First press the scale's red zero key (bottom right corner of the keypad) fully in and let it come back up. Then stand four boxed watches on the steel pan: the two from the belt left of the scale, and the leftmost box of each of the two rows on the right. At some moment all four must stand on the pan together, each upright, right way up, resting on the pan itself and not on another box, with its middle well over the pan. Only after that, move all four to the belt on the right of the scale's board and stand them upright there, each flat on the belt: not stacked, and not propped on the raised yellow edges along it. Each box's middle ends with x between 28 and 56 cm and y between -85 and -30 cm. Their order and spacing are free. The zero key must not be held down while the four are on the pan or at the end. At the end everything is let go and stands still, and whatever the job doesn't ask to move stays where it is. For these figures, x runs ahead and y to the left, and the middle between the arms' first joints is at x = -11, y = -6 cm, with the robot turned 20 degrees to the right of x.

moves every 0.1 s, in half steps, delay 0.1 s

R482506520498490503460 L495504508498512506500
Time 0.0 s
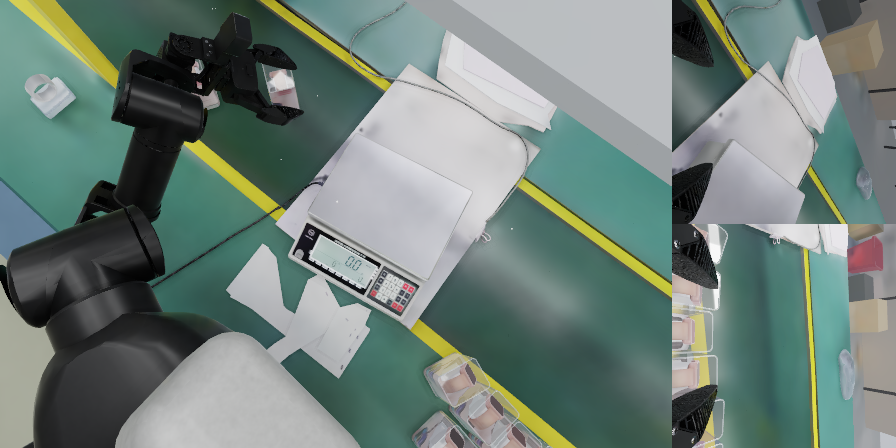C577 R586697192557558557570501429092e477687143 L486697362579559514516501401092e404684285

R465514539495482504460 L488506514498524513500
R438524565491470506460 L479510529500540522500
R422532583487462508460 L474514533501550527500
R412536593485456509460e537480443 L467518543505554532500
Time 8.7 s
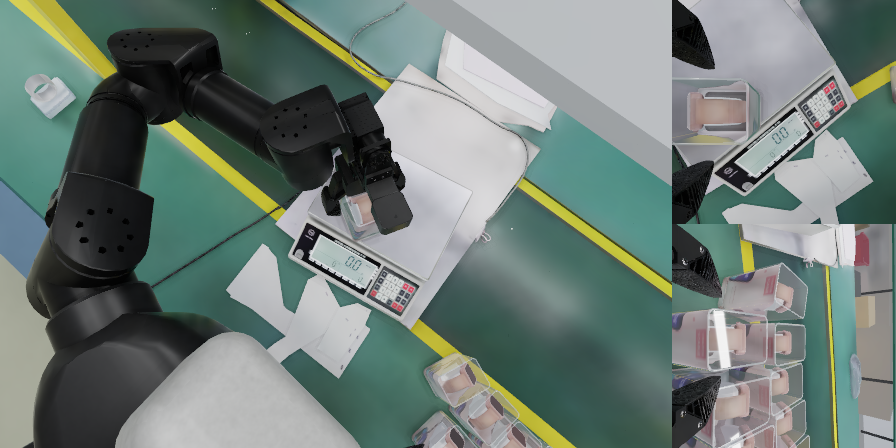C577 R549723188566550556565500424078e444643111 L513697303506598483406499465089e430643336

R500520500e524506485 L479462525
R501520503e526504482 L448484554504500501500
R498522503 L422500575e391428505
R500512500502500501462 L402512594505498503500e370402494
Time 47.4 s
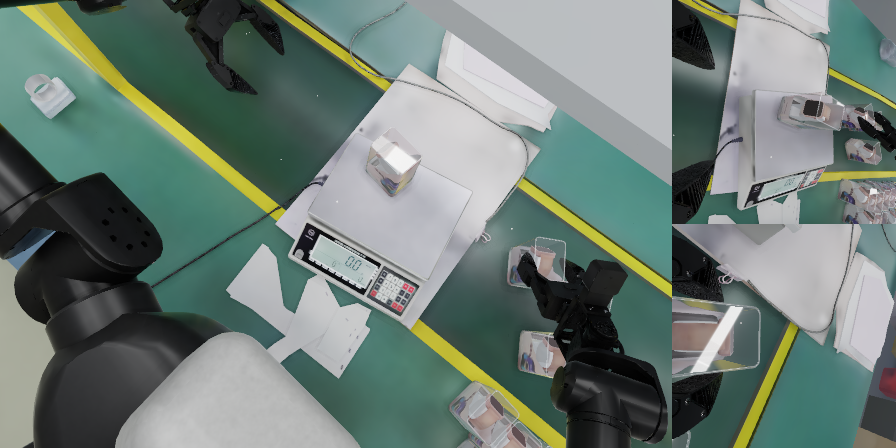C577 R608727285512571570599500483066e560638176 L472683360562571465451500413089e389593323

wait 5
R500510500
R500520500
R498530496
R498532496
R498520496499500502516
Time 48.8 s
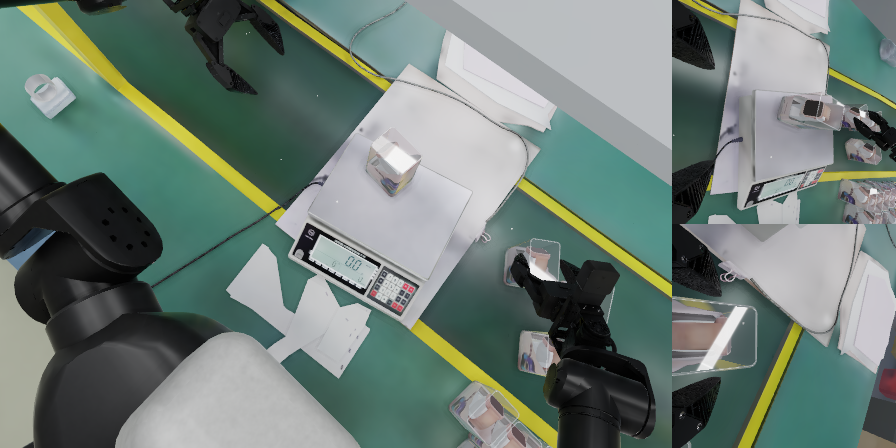C577 R608731285512570570599500483082e560640177 L472683360562571465451500413089e389593323

R501450496
R493434507501496498511
R478438515503492499511
R443442532504482501508
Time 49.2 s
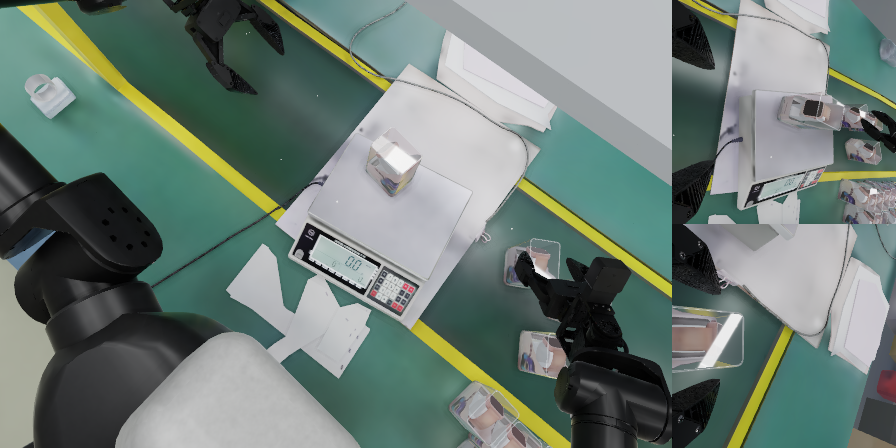C577 R606721286510570570599500486089e562635175 L472683360562571465451500413089e389593323

R414440547504472501500
R392438558506466499500
R387440560507464500500
R381446561506462502500
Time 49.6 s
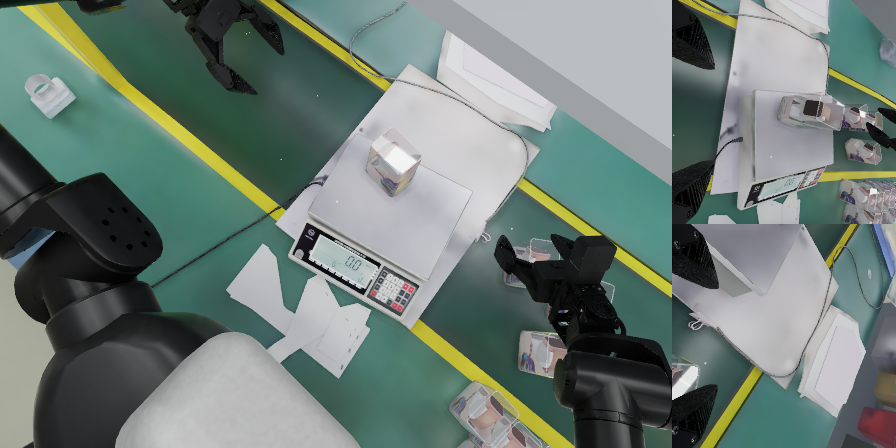C577 R589709296496567574600500505092e563630175 L472683360562571465451500413089e389593323

R383448562507464500500
R382448564507464500500
R381448561506462502500
R383446565506462502500
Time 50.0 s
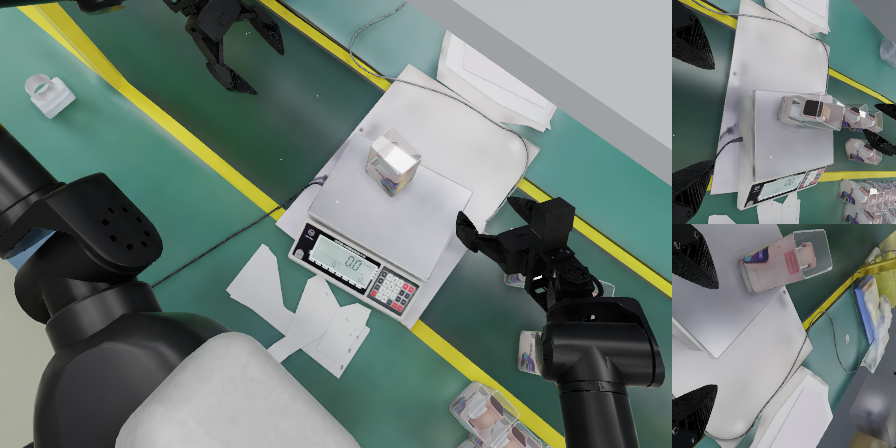C577 R565699308475564573595501532092e562626183 L472683360562571465451500413089e389593323

R386448564508464503500
R390452562508466503500
R394456560506466502500
R416464548503474502500
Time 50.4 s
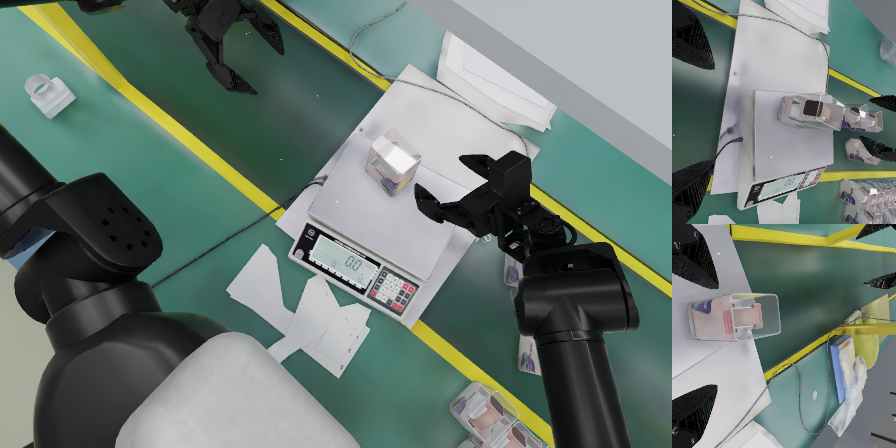C577 R538687322452559565581500559092e557624197 L472683360562571465451500413089e389593323

R440472537503482502500
R475488517502492501500e487510520
R494498506e497512505
hold
